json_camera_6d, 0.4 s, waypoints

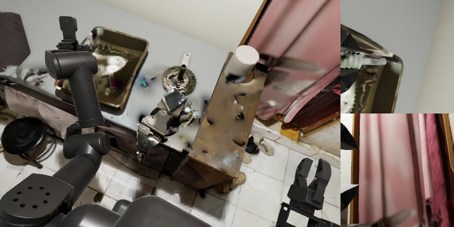R 464 151 642, 42 -89 19, -7 18 98, 56. L -368 -293 887, -7 -44 90, 100 2 9, 28. Camera 826, 9 -40 -91
{"right": {"position": [0.464, 0.151, 0.642], "rotation": [0.906, 0.424, -0.012, -0.071, 0.179, 0.981], "gripper": 0.056}, "left": {"position": [-0.368, -0.293, 0.887], "rotation": [0.055, -0.898, -0.436, 0.996, 0.017, 0.091], "gripper": 0.028}}

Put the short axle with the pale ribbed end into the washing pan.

{"right": {"position": [0.464, 0.151, 0.642], "rotation": [0.906, 0.424, -0.011, -0.072, 0.179, 0.981], "gripper": 0.058}, "left": {"position": [-0.351, -0.262, 0.960], "rotation": [0.027, -0.937, -0.349, 0.995, -0.009, 0.100], "gripper": 0.000}}
